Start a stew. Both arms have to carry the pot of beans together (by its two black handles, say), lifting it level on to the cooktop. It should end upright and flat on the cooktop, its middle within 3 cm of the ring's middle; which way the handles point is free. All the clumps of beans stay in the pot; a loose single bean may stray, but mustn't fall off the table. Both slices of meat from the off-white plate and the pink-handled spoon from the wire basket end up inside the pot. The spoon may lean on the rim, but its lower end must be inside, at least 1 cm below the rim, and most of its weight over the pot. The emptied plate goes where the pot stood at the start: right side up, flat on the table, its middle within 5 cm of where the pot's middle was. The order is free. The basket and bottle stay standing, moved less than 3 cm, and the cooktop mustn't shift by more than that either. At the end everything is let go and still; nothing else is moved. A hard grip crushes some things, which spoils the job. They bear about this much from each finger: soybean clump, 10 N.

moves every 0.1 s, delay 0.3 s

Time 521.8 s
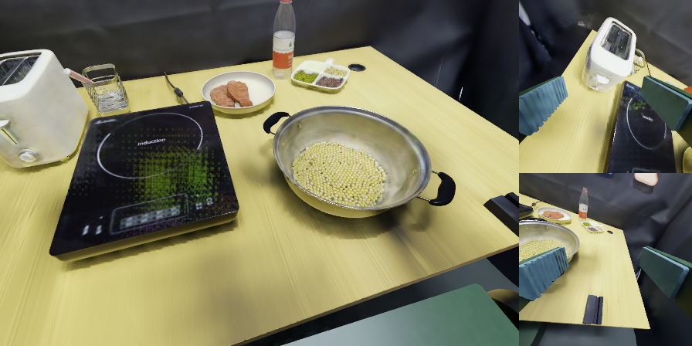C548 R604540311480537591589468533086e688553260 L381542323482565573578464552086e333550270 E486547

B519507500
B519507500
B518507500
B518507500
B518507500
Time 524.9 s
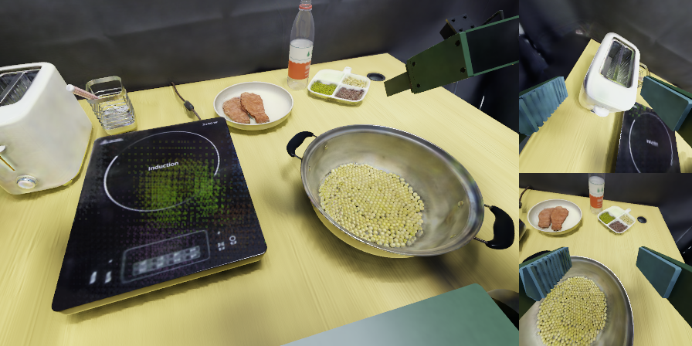C547 R558550351487568572595489528078e641475270 L381541328482565573578464551086e333548275 E486547

R451516537486504502500
R451517537487504502500
R451517537487504502500
R452516537487504502500
R451516537487504503500
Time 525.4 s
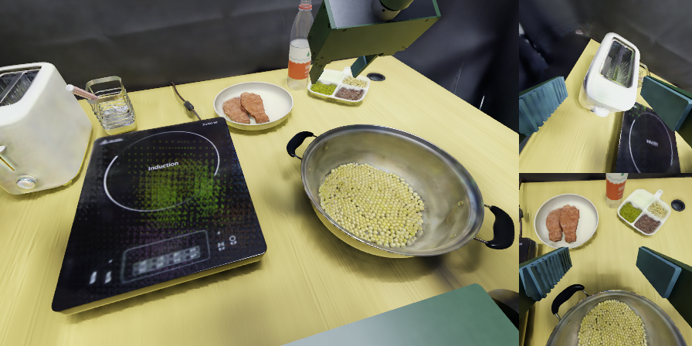C547 R532557371488583555597500523078e614471301 L381541328482565573578464551086e333548275 E486547

R451517536488504503500
R453519535489504502500
R455521534489503502500
R466525527493502501500
R476527520496501500500
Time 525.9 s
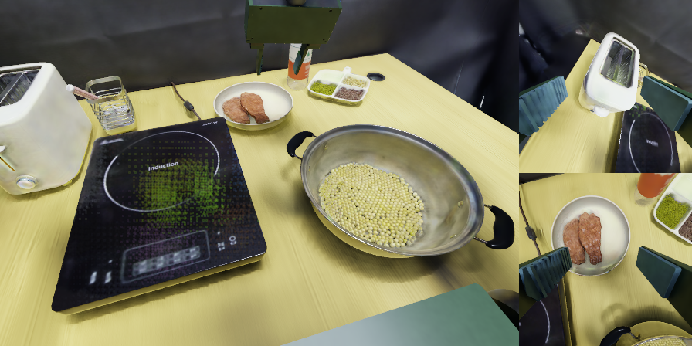C547 R507564391487592536599508514078e589484326 L381541328482565573578464551086e333548275 E486547

R488521510
R496516502
R500508500
R500502500
hold
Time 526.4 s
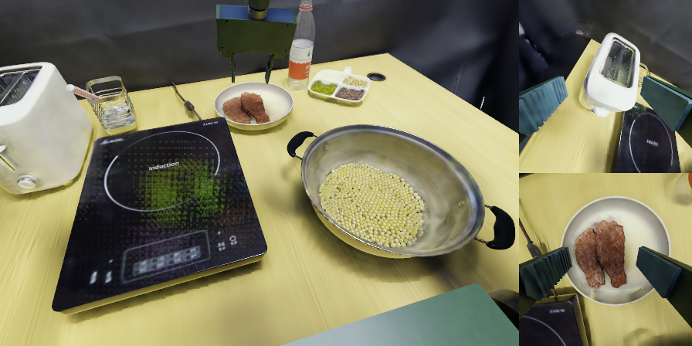C547 R493575402487595528599511512078e572498337 L381541328482565573578464551086e333548275 E486547

hold
R501509503498500500500
R501517506495500500500
R501528508493499499500
R501534508492499499500
R501531504494500500500
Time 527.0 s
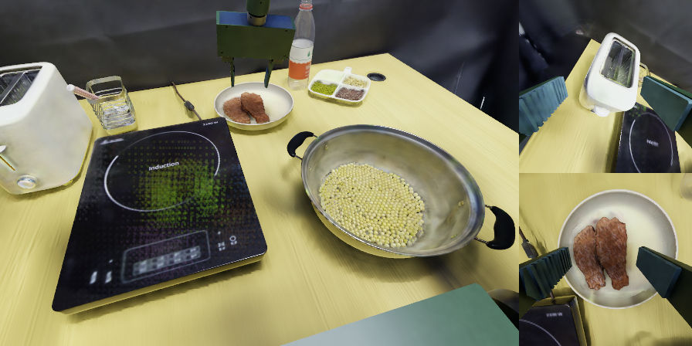C547 R493578402487596526599511511078e572500339 L381541328482565573578464551086e333548275 E486547

R500524501
R500517500
R500513500
R500507500
hold
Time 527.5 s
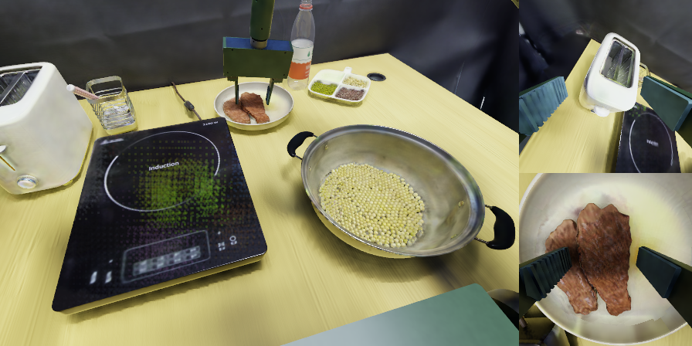C547 R494593405487598517599511511078e569510345 L381541328482565573578464551086e333548275 E486547

hold
hold
R500500500500500500493
R500500500500500500493
R500500500500500500486
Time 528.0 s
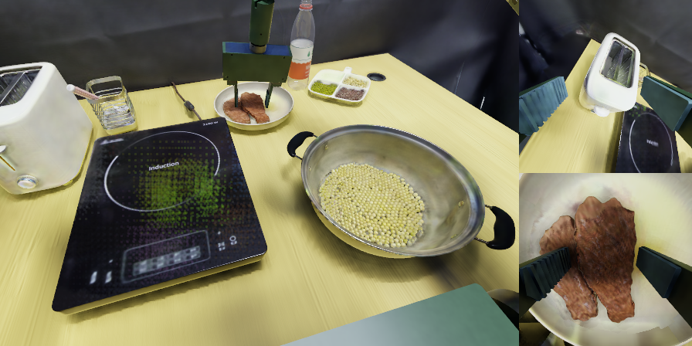C547 R493595405487598517599511512078e569511345 L381541328482565573578464551086e333548275 E486547

R500500500500500500486
R500500500500500500486
R500500500500500500486
R500500500500500500486
R500500500500500500486
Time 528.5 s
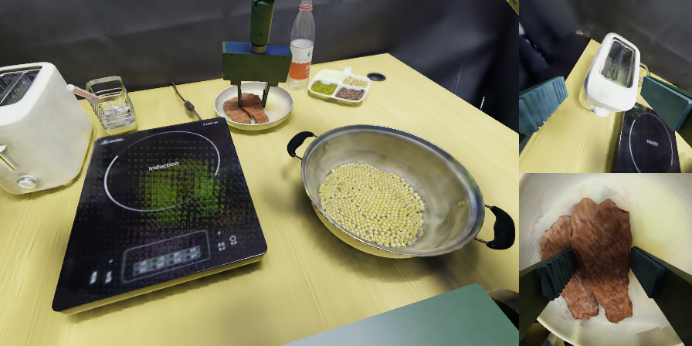C547 R493595405487598517599511512059e569511345 L381541328482565573578464551086e333548275 E486547

R500500500500500500493
R500500500500500500493
R500500500500500500493
hold
hold
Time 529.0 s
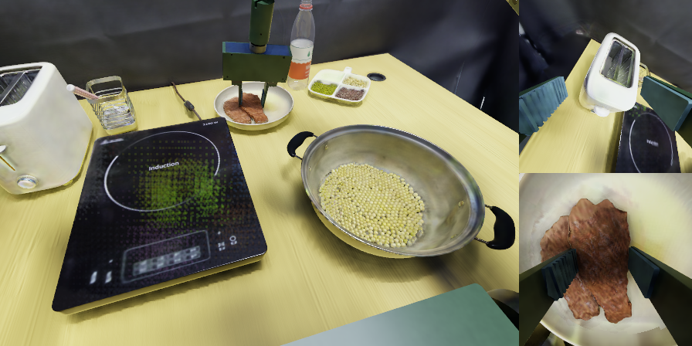C547 R493594405487598517599511512055e569511345 L381541328482565573578464551086e333548275 E486547

hold
R503486497
R506473493
R511456488
R514445483500499500490
R520444475500498499490
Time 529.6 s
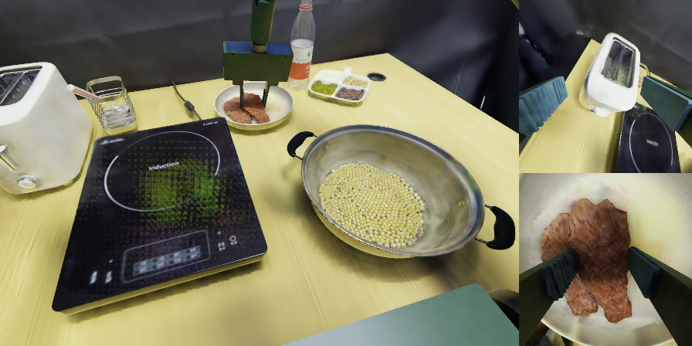C547 R494592404488598517599510512055e571508344 L381541328482565573578464551086e333548275 E486547

R525448469
R531460462501497499490
R536471456502496499490
R540484453501495499490
R541493451501494498490
